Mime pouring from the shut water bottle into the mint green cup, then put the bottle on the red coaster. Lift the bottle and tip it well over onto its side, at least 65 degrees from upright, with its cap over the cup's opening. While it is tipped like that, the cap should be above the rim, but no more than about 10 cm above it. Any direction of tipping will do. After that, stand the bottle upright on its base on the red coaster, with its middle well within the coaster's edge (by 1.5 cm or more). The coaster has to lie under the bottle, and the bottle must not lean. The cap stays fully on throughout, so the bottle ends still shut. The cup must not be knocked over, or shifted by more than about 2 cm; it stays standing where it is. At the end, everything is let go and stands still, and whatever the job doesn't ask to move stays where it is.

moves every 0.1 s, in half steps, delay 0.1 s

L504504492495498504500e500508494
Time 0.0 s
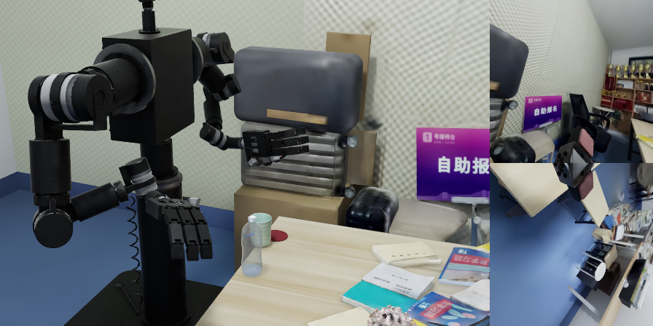C520 R463683584588536469466502406117e360676617 L544685810573564475440577522122e463648901

L510512469480494514500e501530472
L515522435459490528500e501556444
L514528399442490538500e501576415
L506526366428490548500e500584389
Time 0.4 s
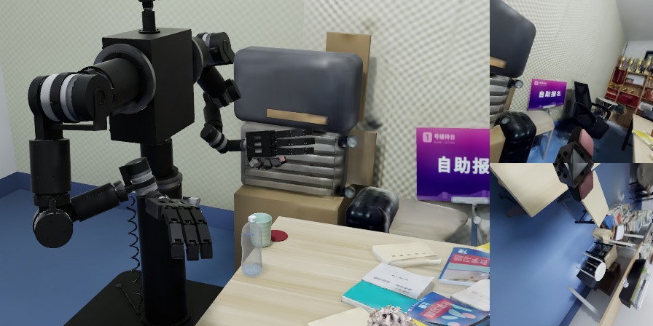C520 R463683584588536469466502406117e360676617 L547690797562568460425566498122e463658889

L495518334418492555500e498586367
L480502305411496560500e495578351
L466478289409500561500e494564343
L452452287412504557500e490546344
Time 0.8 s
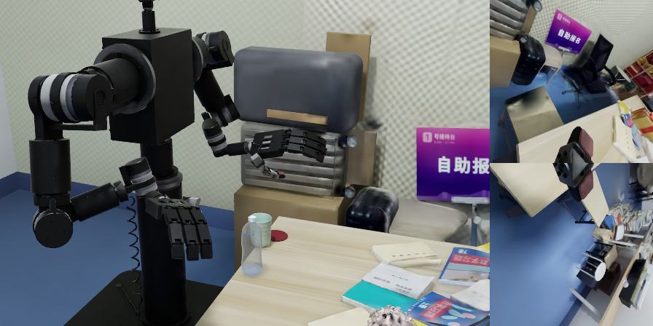C520 R463683584588536469466502406117e360676617 L544693763539555426408522468122e462672865

L445432303421508552500e488530357
L445422333434510545500e488516379
L455430376450508533500e490506408
L473454427471506519500e493502445
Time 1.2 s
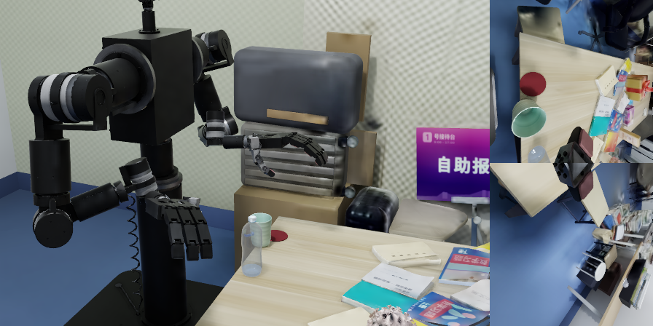C520 R463683584588536469466502406117e360676617 L533679724520518404408470476122e460679838

L490482474490502508500e497500480
L499496496
hold
hold
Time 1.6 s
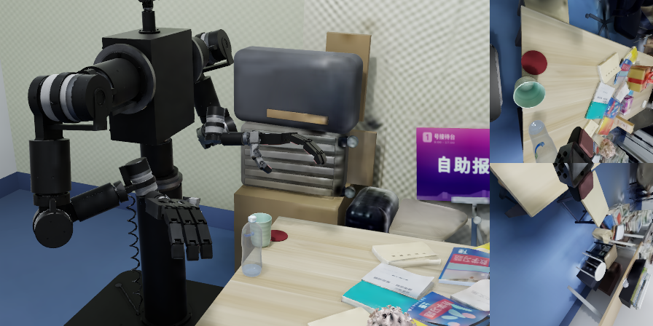C520 R463683584588536469466502406117e360676617 L530675718517510402409463480122e459679831

hold
L496506489497502503500e502500499
L482520462490510512500e500500489
L466536429479516525500e499500479
L451546405471520538500e500498466
L436544387465524549500e500498460
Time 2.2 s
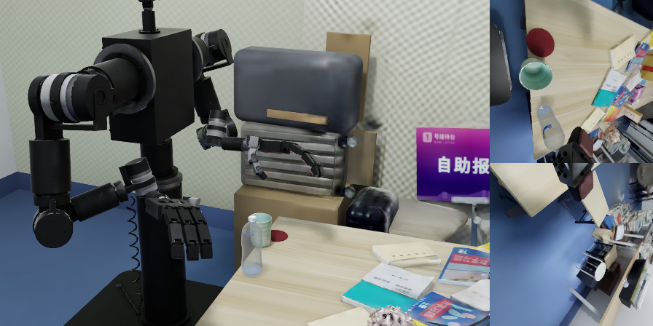C520 R463683584588536469466502406117e360676617 L523682704505497400417445497122e459679827

L427536382457524556500e500496453
L424522385454522561500e499494451
L428508394454518566500e499492451
L439492407454512566500e497492452
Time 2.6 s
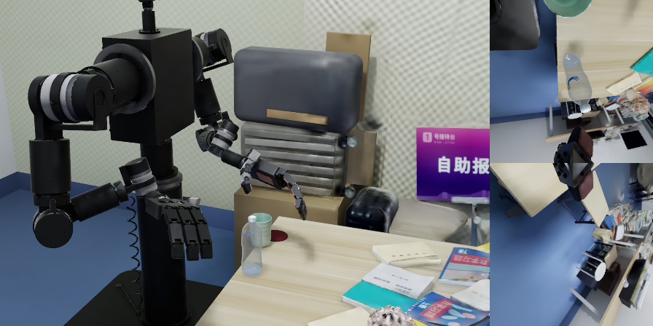C520 R463683584588536469466502406117e360676617 L508687682498467406447421529122e459678819

L451482424458508560500e497492456
L466478442463506552500e498492465
L479480461472504540500e499494475
L490488478485502524500e501496485
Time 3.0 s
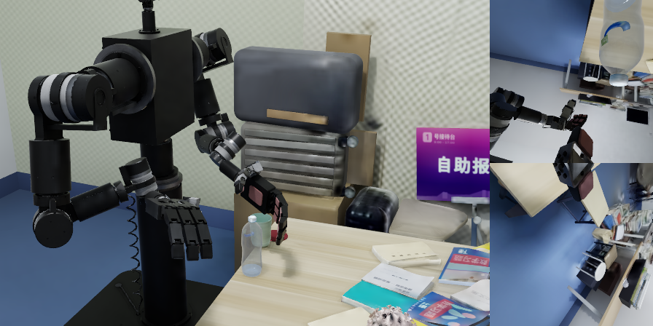C520 R463683584588536469466502406117e360676617 L499683667513442420485419557122e459676810

L497496492496500508500e500498494
hold
hold
hold
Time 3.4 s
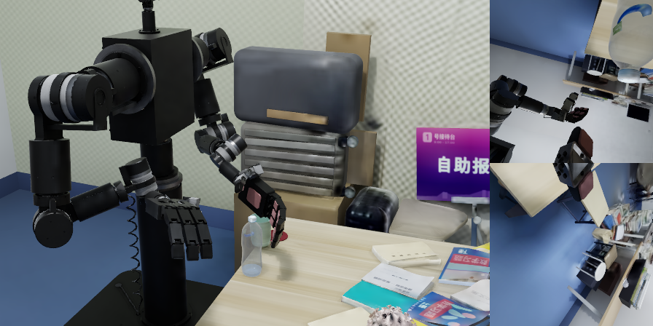C520 R463683584588536469466502406117e360676617 L498682665516439422490420560122e458676809

hold
L499512498497496499494
L501524497496492499494
L499530498
L499528496
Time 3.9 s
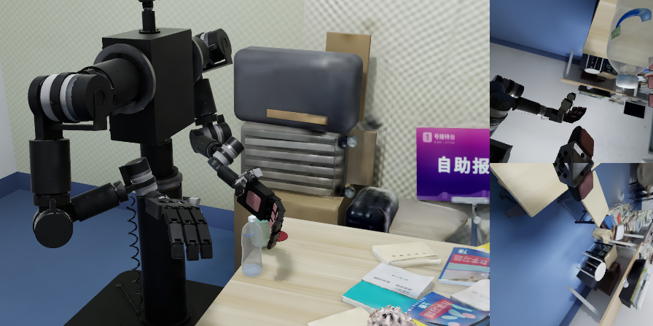C520 R463683584588536469466502406117e360676617 L498685665519438424488422561116e453675807

L499528498
L499528498
L501528497
L501528497
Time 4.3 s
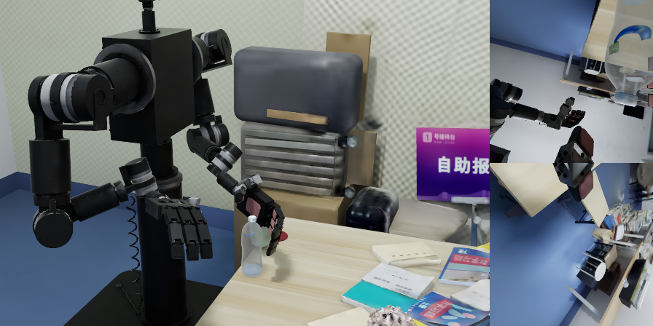C520 R463683584588536469466502406117e360676617 L498691664519438424488422561116e451674805

L501528496502500499494e506498494
L499528496502500499494e510500492
L499526496
L500526494
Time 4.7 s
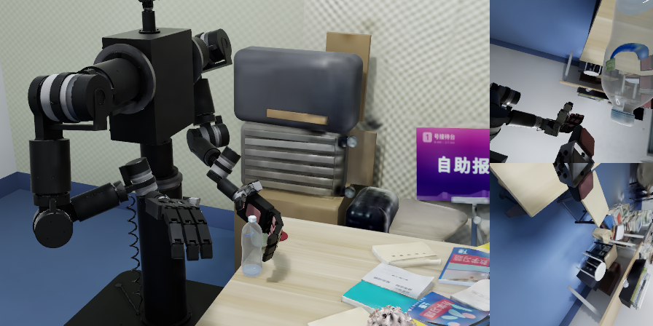C520 R463683584588536469466502406117e360676617 L498697664519438424488421561110e451674803

L500526494499500498496
L499526492499500498495
L498528490e526500489
L498526490e533500490
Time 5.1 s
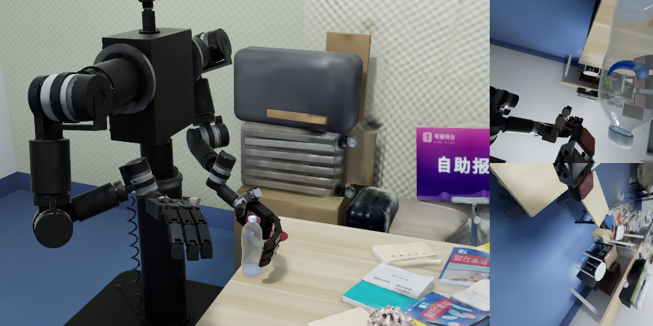C520 R463683584588536469466502406117e360676617 L498702662519437424488422561105e452673800

L500524487501502497485
L498522484502500499485
L499520481502500499487
L501518478499502498484
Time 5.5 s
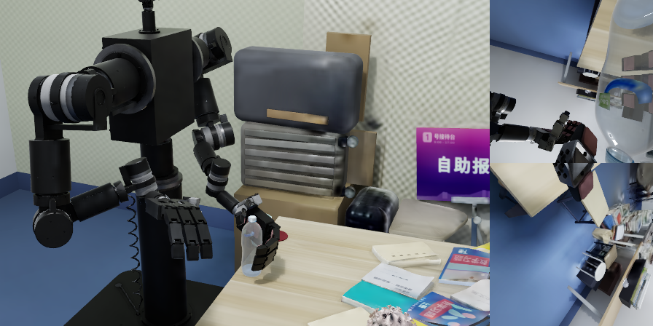C520 R463683584588536469466502406117e360676617 L498707659520438424488422561080e457672796

L503516478501502497482
L502516476501500497478
L506508476500500500472
L508502474501502497468
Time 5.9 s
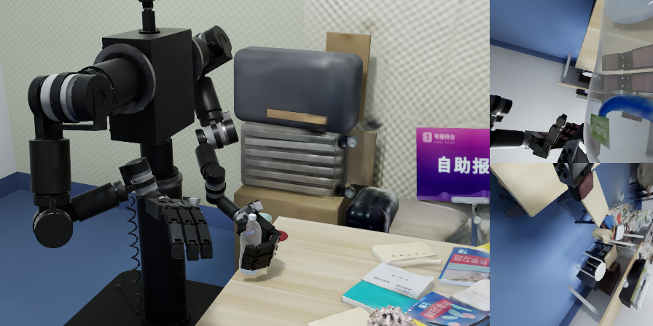C520 R463683584588536469466502406117e360676617 L499711655519438424488422561035e461669789

L505500485500500500485
L500500494502500499479
hold
hold
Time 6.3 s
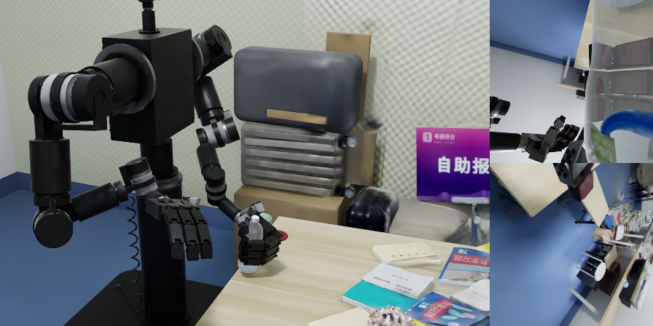C520 R463683584588536469466502406117e360676617 L500711652519438424488421561000e462667785

hold
L501486502
L501474502
L514458514504500492500
